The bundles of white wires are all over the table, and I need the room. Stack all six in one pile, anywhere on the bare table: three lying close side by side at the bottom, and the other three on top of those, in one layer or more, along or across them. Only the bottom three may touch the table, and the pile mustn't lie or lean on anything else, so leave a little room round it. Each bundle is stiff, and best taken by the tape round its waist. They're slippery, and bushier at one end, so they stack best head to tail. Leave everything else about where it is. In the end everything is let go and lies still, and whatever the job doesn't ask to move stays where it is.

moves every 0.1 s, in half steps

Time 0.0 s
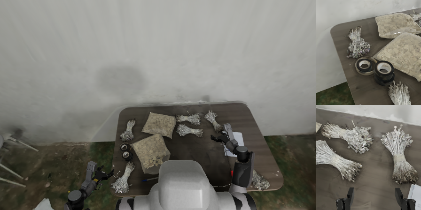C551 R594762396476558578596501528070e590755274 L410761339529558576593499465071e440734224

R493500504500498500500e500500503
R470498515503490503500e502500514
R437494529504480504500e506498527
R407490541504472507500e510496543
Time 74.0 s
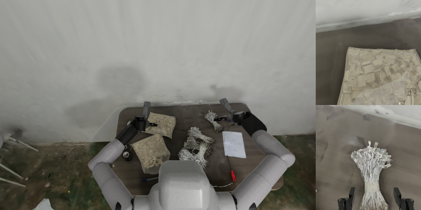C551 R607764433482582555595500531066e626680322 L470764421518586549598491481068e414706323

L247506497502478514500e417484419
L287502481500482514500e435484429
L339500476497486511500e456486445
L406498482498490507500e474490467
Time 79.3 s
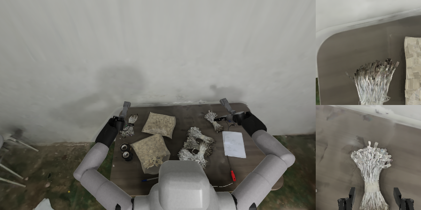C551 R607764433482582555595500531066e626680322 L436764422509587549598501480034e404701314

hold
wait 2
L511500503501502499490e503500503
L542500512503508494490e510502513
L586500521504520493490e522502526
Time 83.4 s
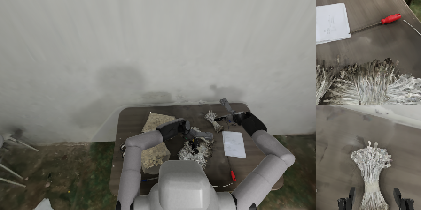C551 R607764433482582555595500531066e626680322 L561773374547587482466499406034e462694344

L501510501500500500520
L500504500500500500520e499514499
L500500500500500500517e496512498
hold
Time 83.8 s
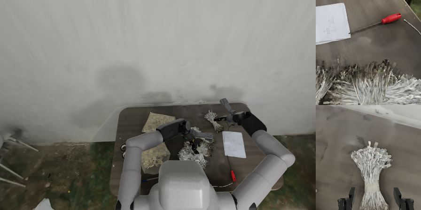C551 R607764433482582555595500531066e626680322 L562774374547587483466500406052e463696344

L497502500
L496504501
L497502500
L490486504
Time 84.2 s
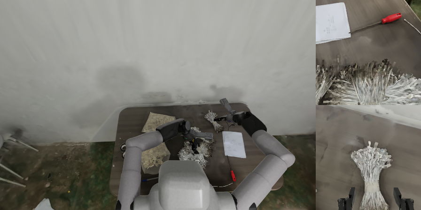C551 R607764433482582555595500531066e626680322 L561774374547587482466499406052e462695344

L481470507
L471444513501500499517
L466428516501500499517
L477404514501500499511
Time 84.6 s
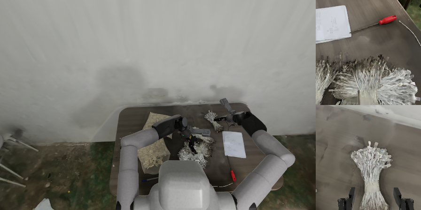C551 R607764433482582555595500531066e626680322 L556766375547586482466499406067e457691344

L494388508
L480384497
L457390486
L430404478
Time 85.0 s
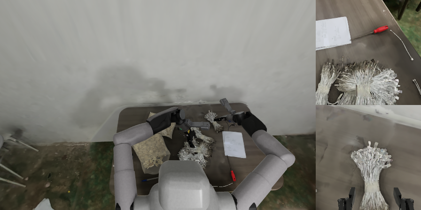C551 R607764433482582555595500531066e626680322 L549743373547586482466498406068e447679343

L420414471
L413420469
L413420469e416442458
L413420469e422440450
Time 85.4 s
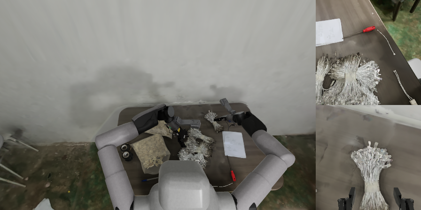C551 R607764433482582555595500531066e626680322 L532727366548586481466498406068e431670337

L409422471
L447452482
L483482497
hold
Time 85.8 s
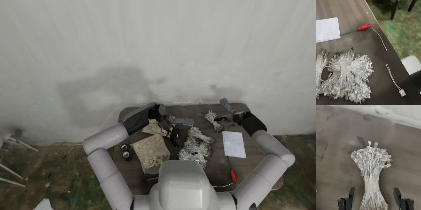C551 R607764433482582555595500531066e626680322 L523720363547586482466499406068e423665331

hold
hold
R500534508e487516515
R494598520500498500500e465548541
R490624512497496500500e458562546
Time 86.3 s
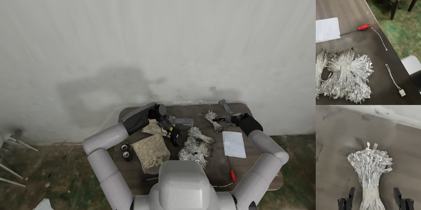C551 R606774436481581556595500532066e623684326 L523720363547586482466499406068e423665331

R493582498496496498500e474540525
R500526497
hold
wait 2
R497530511
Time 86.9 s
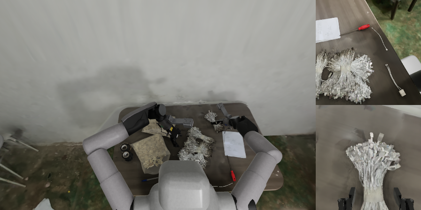C551 R606781436481581555594500533066e619689329 L523720363547586482466499406068e423665331

R494558520499502501500
R493550510
R494528503
R498514504
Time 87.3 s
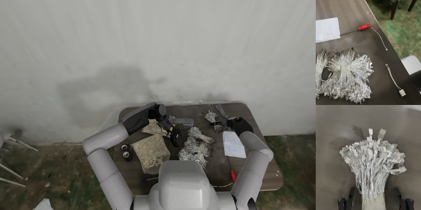C551 R605789439481582554595500532066e615694332 L523720363547586482466499406068e423665331

R497510503500500500460
R499506501500500500460
R500502500500500500460
R500500500500500500462
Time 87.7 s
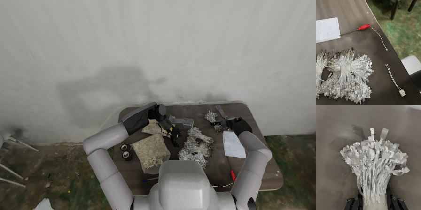C551 R605790439481582554595500532038e614695333 L523720363547586482466499406068e423665331

R500500500500500500463
R500500500500500500463
R500500500500500500463
R500492500
R500484500
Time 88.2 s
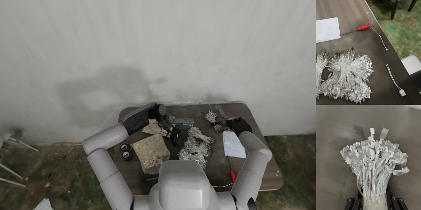C551 R604789438481582554595501532038e614694332 L523720363547586482466499406068e423665331

R501464501
R504448504
R504428507
R501416507
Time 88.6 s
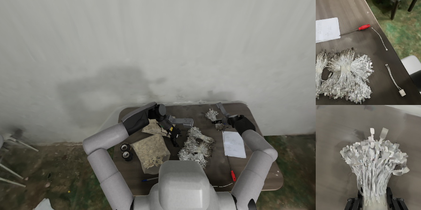C551 R605780438481583553595501532038e618689330 L523720363547586482466499406068e423665331

R485398490
R470388471
R448394450
R438402443
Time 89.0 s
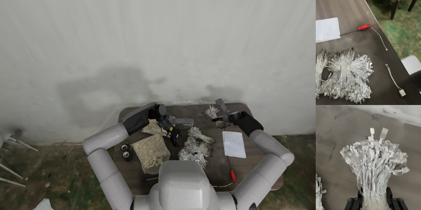C551 R599763430483583553595500531038e626679322 L523720363547586482466499406068e423665331

R456440465
R482468492
R500488503
R500492503
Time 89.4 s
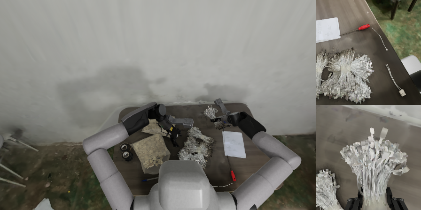C551 R595758426481582554595500532038e629677318 L523720363547586482466499406068e423665331

R498492504
R498492504
R498494504
R500496503
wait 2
R488500490500494500490e503500494
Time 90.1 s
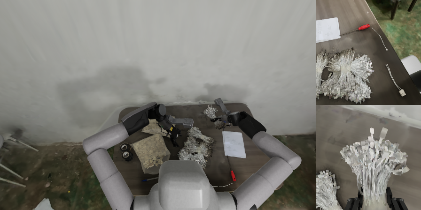C551 R594757427481582554594500533037e629677317 L523720363547586482466499406068e423665331

R454506461501476499490e512498483
R415512418501454499490e521498467
R390518381499438501490e527500455
R389516363499436501490e528504451
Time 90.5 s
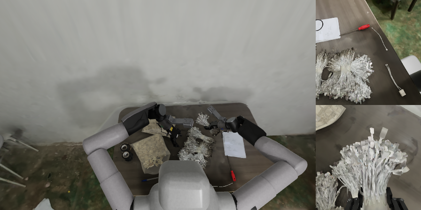C551 R577759409464582545578499563037e633677311 L523720363547586482466499406068e423665331

R406510369499446501490e524504455
R436506406499464501490e515502469
R476502460499484501490e507502487
R497502491
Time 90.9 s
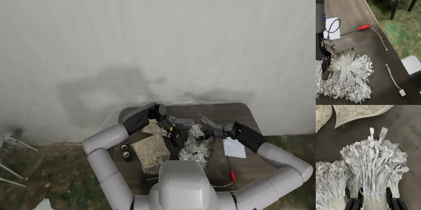C551 R566760394455582535562501578037e636677306 L523720363547586482466499406068e423665331

hold
hold
R500504497
R499504499
hold
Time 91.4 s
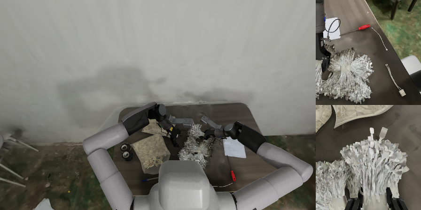C551 R567760394455582535562501578037e636678306 L523720363547586482466499406068e423665331

hold
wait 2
R500524500
R500550500
R503568494
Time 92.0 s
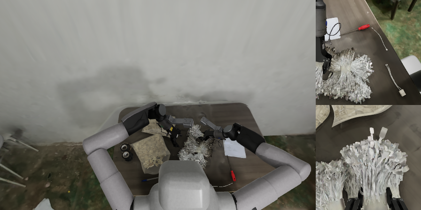C551 R566766395454581536562500578037e635679308 L523720363547586482466499406068e423665331

R503570492497502497490
R503550494
R500532494
R500514497500500500520
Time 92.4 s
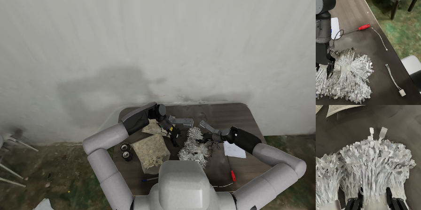C551 R566774395455582536563500578037e634680310 L523720363547586482466499406068e423665331

R500506497500500500520
R503504497500500500518
R503504497
R504504496
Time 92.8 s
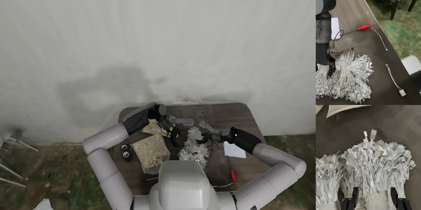C551 R566774395455581537563499578056e634681310 L523720363547586482466499406068e423665331

R502504496
R502504496
R510488490
R516472485
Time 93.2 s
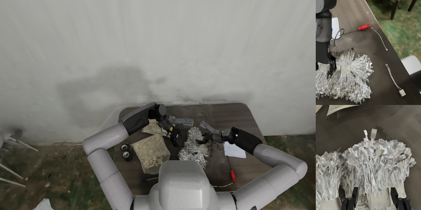C551 R567773394455582536562500578056e634680309 L523720363547586482466499406068e423665331

R526448478500500500512
R532432475501500501512
R523406489501502501508
R507388502
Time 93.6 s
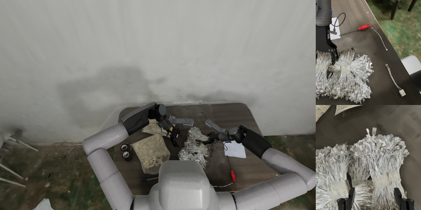C551 R573760388456583534563501578067e639679299 L523720363547586482466499406068e423665331

R495374510507500502500
R497376508
R498422507
R498466510
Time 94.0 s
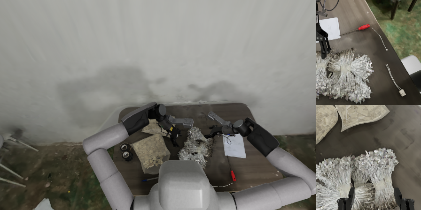C551 R572741389455582536563500578067e640678295 L523720363547586482466499406068e423665331

R499496501
hold
hold
hold
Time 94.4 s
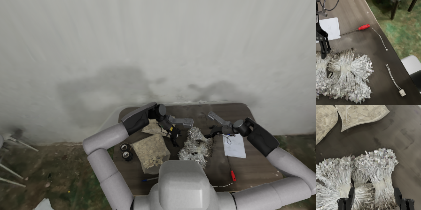C551 R572741389455582536563500578067e640678295 L523720363547586482466499406068e423665331

hold
hold
hold
hold
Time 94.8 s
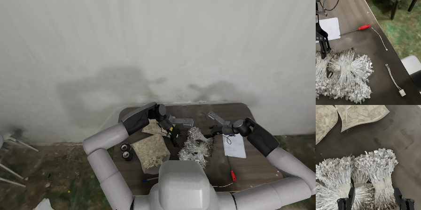C551 R572741389455582537563499578067e640678295 L523720363547586482466499406068e423665331

hold
hold
hold
hold
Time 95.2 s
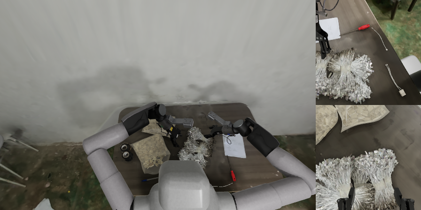C551 R572741389455582537563499578067e640678295 L523720363547586482466499406068e423665331

done
